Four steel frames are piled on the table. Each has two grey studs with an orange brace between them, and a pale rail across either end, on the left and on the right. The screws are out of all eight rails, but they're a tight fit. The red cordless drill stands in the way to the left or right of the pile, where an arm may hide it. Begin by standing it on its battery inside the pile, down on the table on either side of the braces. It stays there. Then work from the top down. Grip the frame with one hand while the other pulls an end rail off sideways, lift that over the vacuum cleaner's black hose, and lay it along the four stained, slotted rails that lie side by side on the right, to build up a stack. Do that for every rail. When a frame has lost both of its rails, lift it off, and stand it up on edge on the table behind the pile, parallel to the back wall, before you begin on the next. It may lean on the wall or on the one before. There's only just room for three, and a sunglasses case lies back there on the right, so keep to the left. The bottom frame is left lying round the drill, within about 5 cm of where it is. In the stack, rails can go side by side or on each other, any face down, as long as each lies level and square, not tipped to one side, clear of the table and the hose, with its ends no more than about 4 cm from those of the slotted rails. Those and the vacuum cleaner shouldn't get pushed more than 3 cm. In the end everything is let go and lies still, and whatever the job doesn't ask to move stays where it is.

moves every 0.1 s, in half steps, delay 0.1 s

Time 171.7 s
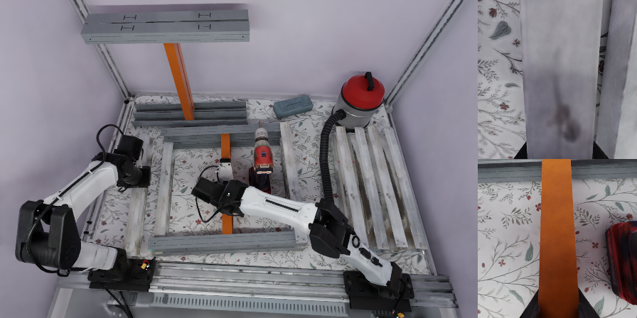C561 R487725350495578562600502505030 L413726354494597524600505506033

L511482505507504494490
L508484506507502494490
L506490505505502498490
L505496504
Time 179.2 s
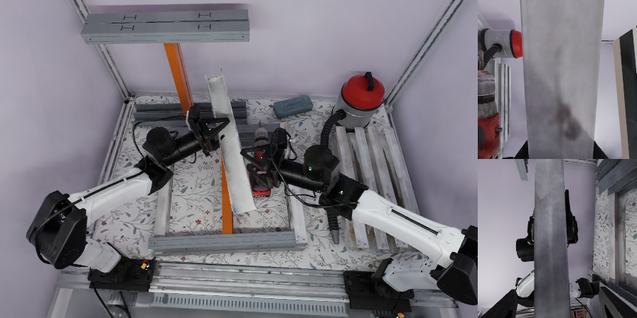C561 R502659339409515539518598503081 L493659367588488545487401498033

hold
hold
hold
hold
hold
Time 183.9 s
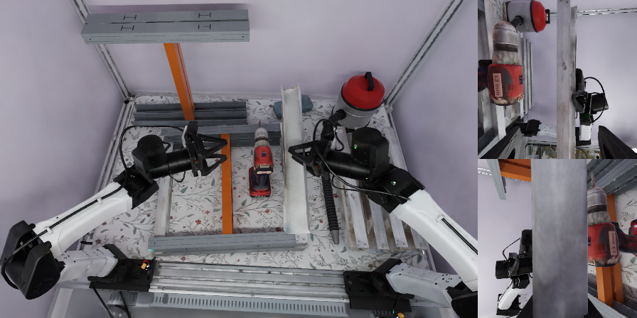C561 R534661346419537545541591499034 L490663348594509532509400501073

R586520476499492460490 L499554497494508532500
R592524475497492459490 L501554498495508533500
R592522473497492459490 L500556500495506535500
R585522474496490461490 L502560501494506532500
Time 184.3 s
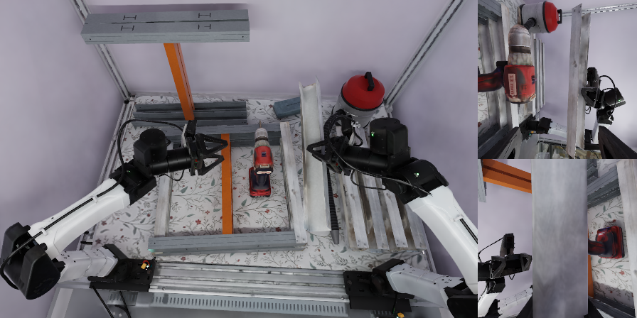C561 R548661347428550547557582499034 L489664349593519531520402500073

R587526475495490460490 L500566504493506534500
R586532476493490459490 L501574507490504535500
R586538481490492460490 L502576510489504537500
R590542483488494459490 L502574510489504537500
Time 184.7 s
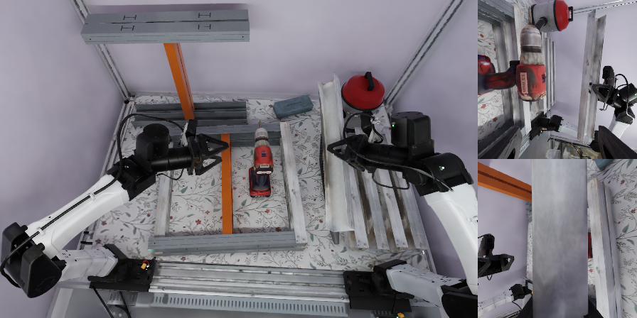C561 R561661347438561549570571501034 L489667349591530530531405499073

R593542482488494459490 L500574509492504536500
R591538481490494460490 L501572507492504536500
R593538480490494460490 L500574504492504536496
R593540480489494462490 L502574505490504535500
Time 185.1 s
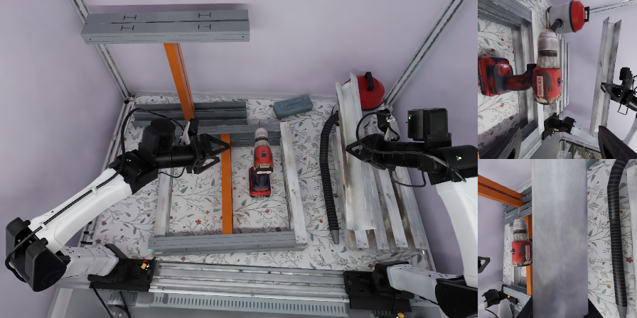C561 R575664348451571550582557499034 L488671351586541530543410500073

R591538481488494464490 L504572502490506535500
R593540482488494465490 L504574500490506535500
R591538481487494467490 L505574498490506535500
R589538480486494469490 L505572498490506535500
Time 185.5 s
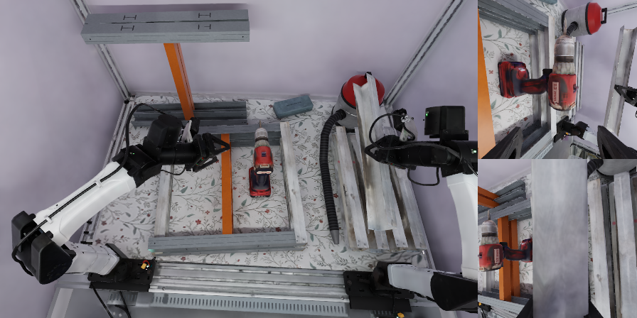C561 R590667349464579550590543497034 L487675354580552532554416502071

R588538482486494469490 L506574496490508535500
R586538481488492470490 L505574498492508536500
R585536480487492472490 L504574495490506535500
R585538480486492473490 L504574495490506535500
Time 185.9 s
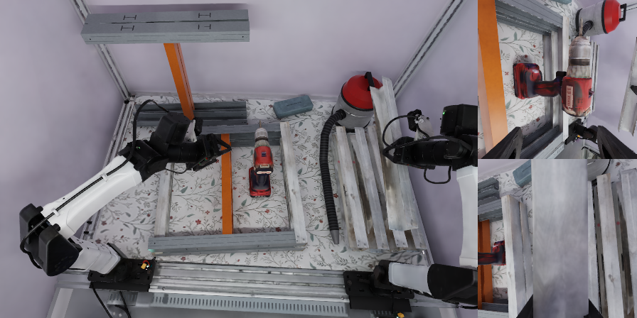C561 R605671350478584549596528495034 L487680355573561531564423502071

R586540481485494475490 L504574495489506537500
R581538483484494477490 L504574497490506535500
R581544483486494478490 L504576497489506537500
R577548486486492478490 L502580496489506537500
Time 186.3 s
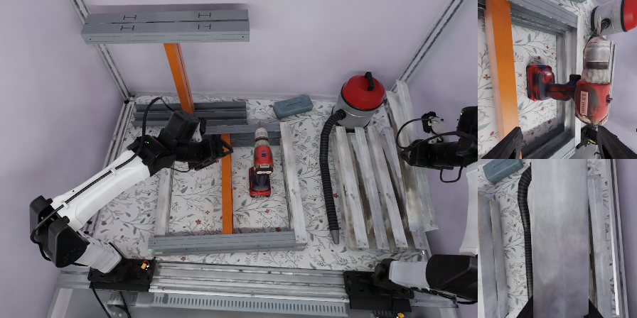C561 R619675350489588547599516494034 L487684357565570531573431503071

R570548487489492481490 L503576495490508535500
R563566488488494483490 L502582496490508540500
R557582487486494487490 L501586498489506543500
R545598488487494490490 L503590499489506546500
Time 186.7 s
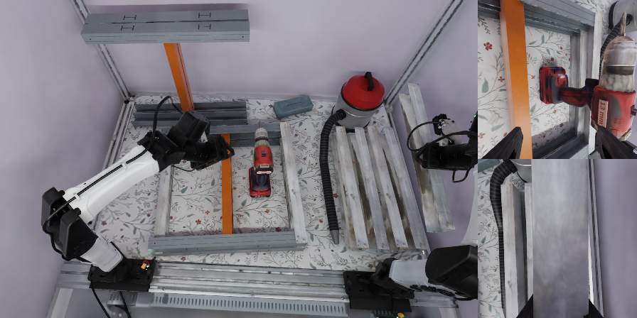C561 R630679351499589546600504494034 L487690358555578530581441503071

R540602490488496492490 L498596499489506548500
R526604492491496496490 L495596497488506550500
R515598492493496497490 L493590497489506546500
R508574493495496497490 L493576492489506537500
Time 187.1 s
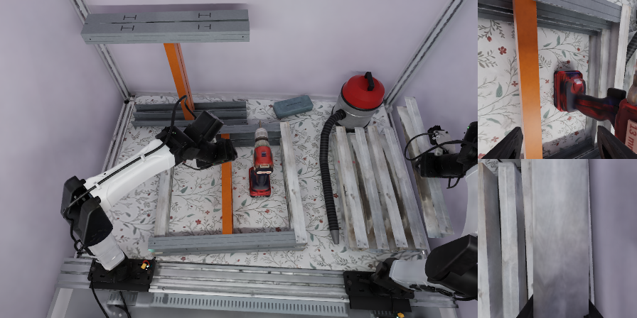C561 R636693350503590543600500495034 L489697361542586529590456504071

R503564493 L491568487489506532500
R500556491 L492562485489504528500
R497560488 L495558487490504526500
R493558481493500506490 L496558485490504526500
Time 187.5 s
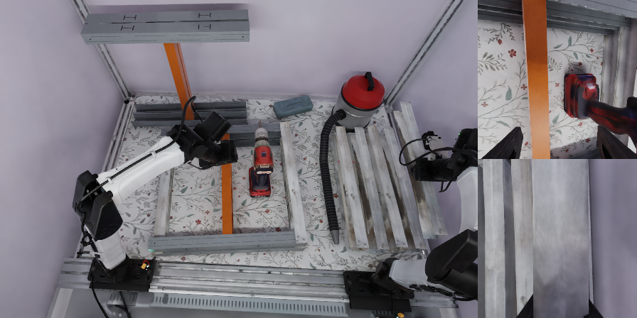C561 R638701352504590544600497496034 L488701363533590529593464504071

R493546481493500506490 L497556483489506524500
R495540482493500506490 L497554483490506522500
R493540481493500506490 L495552482489506519500
R492544479490500506490 L497552483489506519500
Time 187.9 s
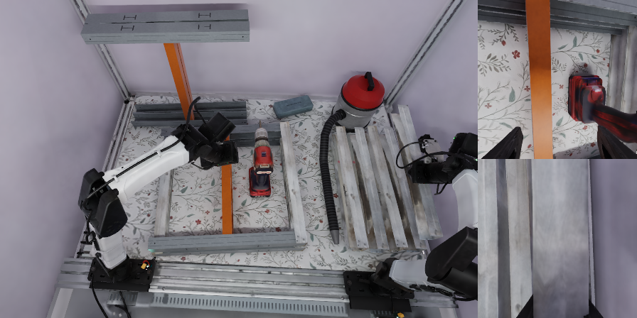C561 R638704352505589544600497496034 L489703363529591529595469504071

R491548476490498506490 L497552483489506519500
R490546475490500506490 L497552483488506521500
R490544475490500506490 L498550481489506519500
R490536475489500508490 L496548480490506517500
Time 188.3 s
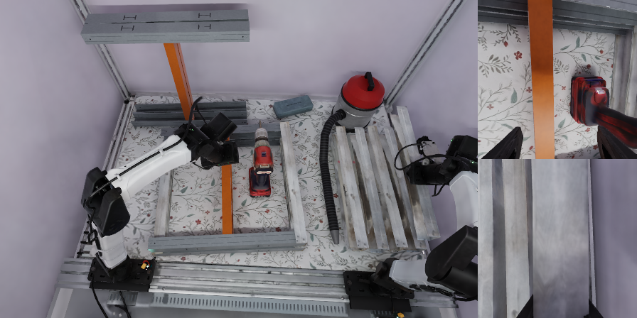C561 R638707352505589545600496496034 L489705364526592529596471504071

R491530476490500506490 L497546479490506517500
R491526476490500506490 L497546479491506515500
R490528475489500508490 L497546479489506515500
R490528475488500507490 L497546479489506515500
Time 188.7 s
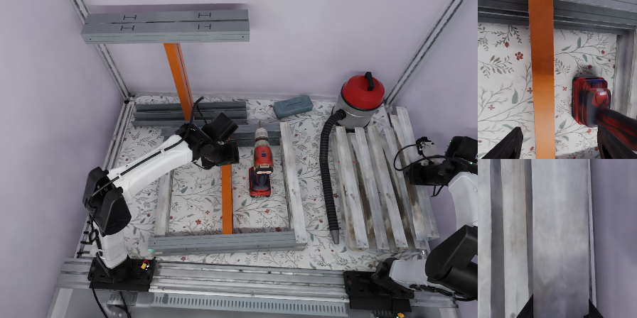C561 R638708352505589545600496496034 L489705364525592529596472504071

R490526475489498508490 L496542480490504513500
R490518480490498506490 L493530486493502510500
R490514484493498506490 L494512493496502505500
R491508491496498505490 L495504497
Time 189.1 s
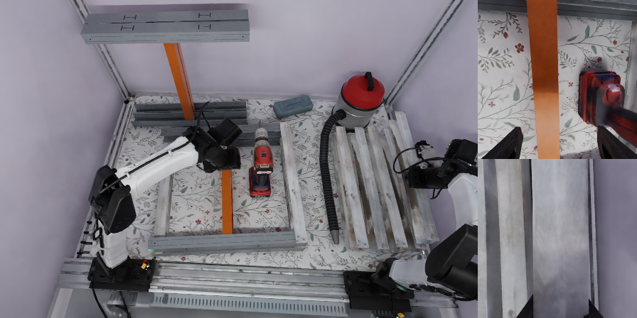C561 R638711350504591542600497495034 L489710361521595524597478503071

R493504497 L496502498
R494500499
R495500502
R496498503
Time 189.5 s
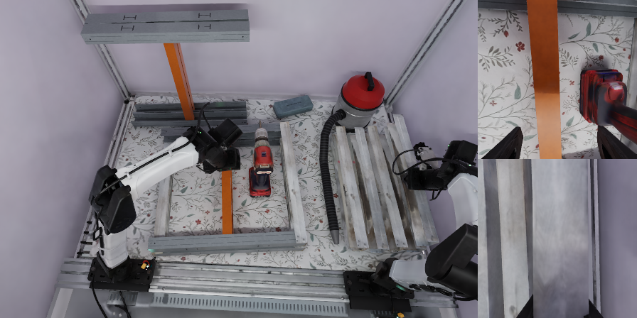C561 R637711349503591541600499496034 L489710361520595524598479502071

hold
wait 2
R499506502 L498514499496498503500
R498514504498500499490 L496528498496498505500
R498524504496498498490 L496546500492498507500
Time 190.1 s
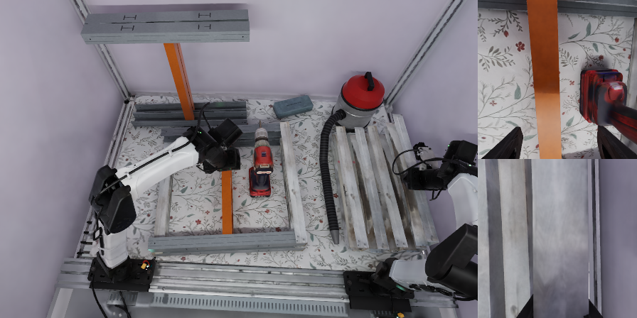C561 R637712349502591540600499496034 L489711361520595524598479502071

R499530506 L494560499490498511500
R500528509497498496490 L494568499488498512500
R501522512498498495490 L494570499488498512500
R501516507 L493562501490498511500
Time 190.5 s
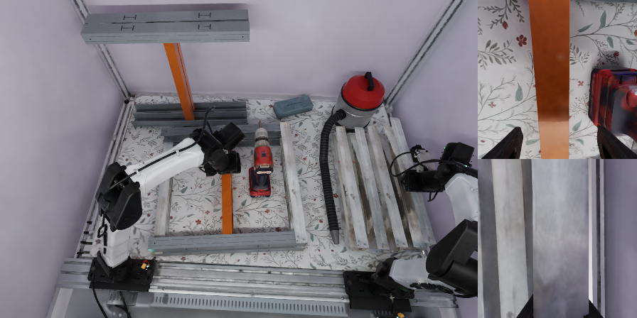C561 R637715349501592539600500496034 L488718361515597519599484503071

R501514503 L493554501491498509500
R500512496495500496514 L495536502495498506500
R500512496495500496511 L496520503
R500512496495500496510 L498510504
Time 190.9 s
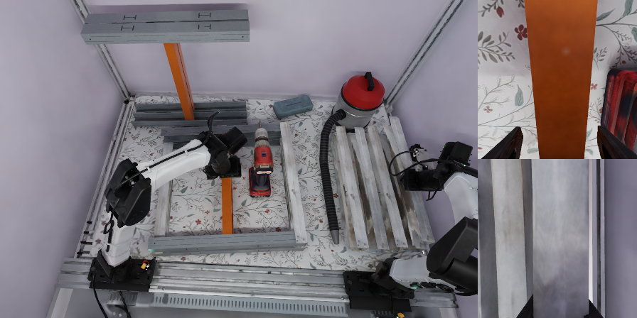C561 R637716350501592539600500497040 L487726360510598514599489504071

R500512496 L498504504
R500510496 L498504504
R503508495 L498504504
R504504497 L498504504
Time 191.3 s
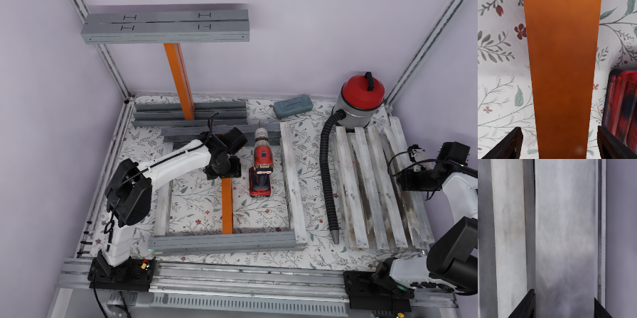C561 R636717350502592539600499498045 L487726360510598514599489504071

R504502497 L498504504
R501482498 L498504504
R500464500 L498504504
R498434499502500501512 L498502504
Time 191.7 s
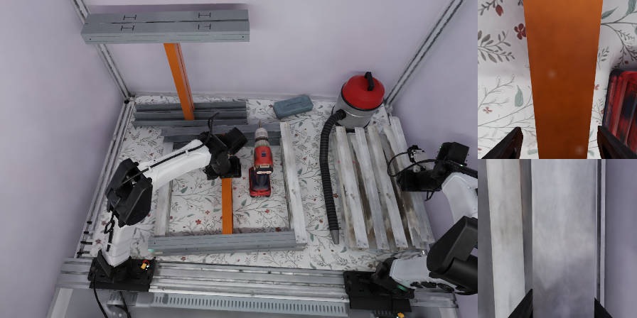C561 R637718349502593537600498497045 L487726360510598514599489504071

R499404502502500501512
R500390500504500500508
R483390494504500502508
R462400487503500504508
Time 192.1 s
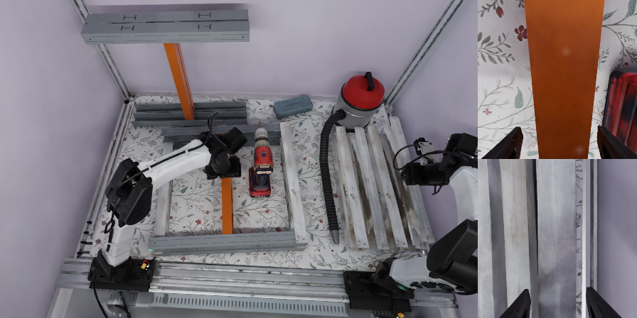C561 R638707351503592538600498497057 L487726361510598514599489504071

R452408484503500504505
R432424486506500505500
R420440487510502507500
R411454487512504508500
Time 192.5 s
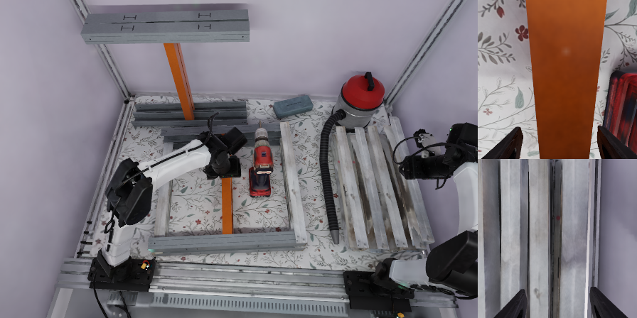C561 R630697351501592540600498501064 L487726361510598515599489504071

R408464488512506508500
R408478488512508508500
R413486492512510508500
R415490498514510509500
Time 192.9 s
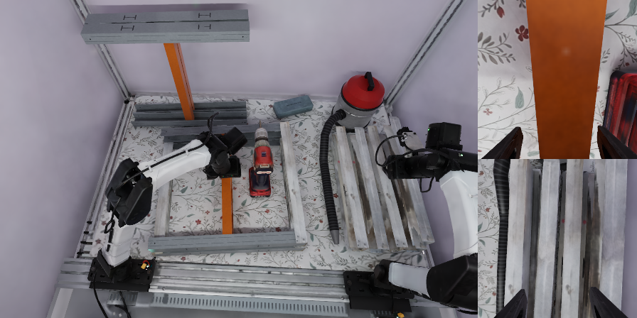C561 R615693350497590544600500505064 L487726361510598515599490504071

R419490504516512508500
R422490505519512507500
R421492507519512507500
R422494510521514508500
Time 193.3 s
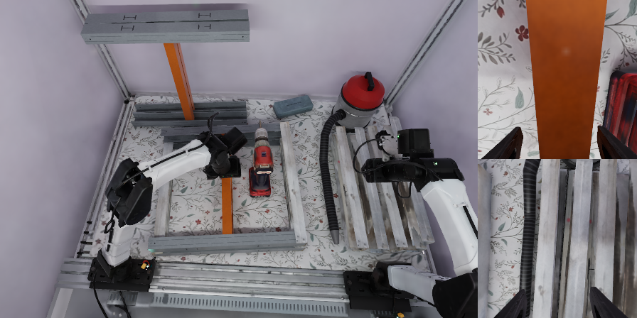C561 R599695349495588547600502507064 L487726361510598515599490504071

R425494513521514508505
R427500514523514508506
R426500516523514508500
R428502517523514508500
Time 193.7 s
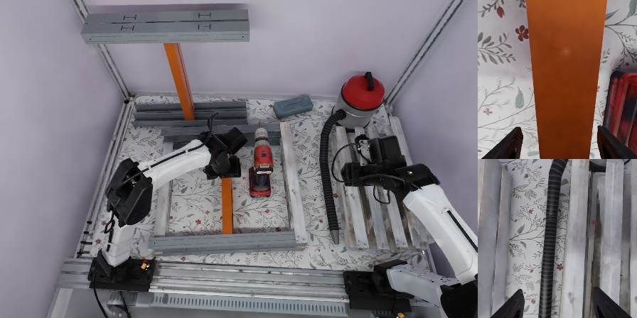C561 R585698349493586551600503508069 L487726361510598515599490504071

R426500521524514511500
R425504522522514510500
R425512522520514509500
R424514522520514509500
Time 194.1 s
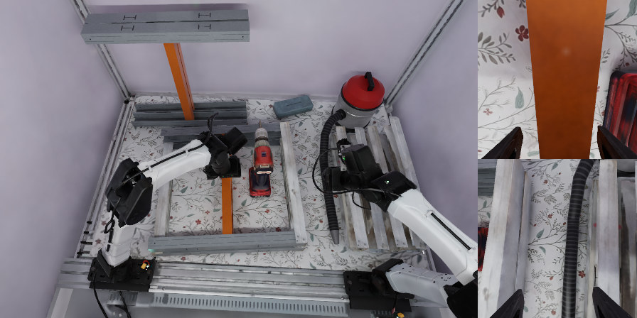C561 R572701349490582557599505509069 L487726361510598515599490504071

R424514522520514509500
R425510524522514510500
R429506524522514510500
R438504524519512511500
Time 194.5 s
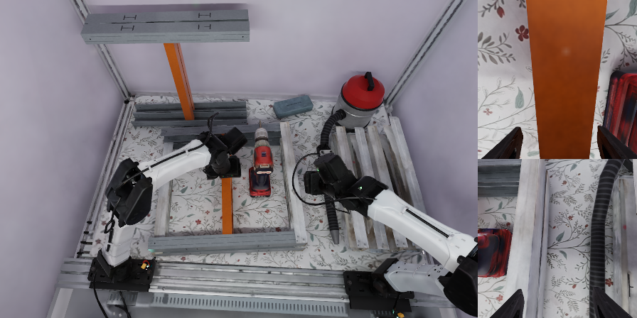C561 R558706349489579561599506510069 L487726361510598515599490504071

R450500523517512510500
R461496522515512509500
R469494519514512507500
R476490518514510507500
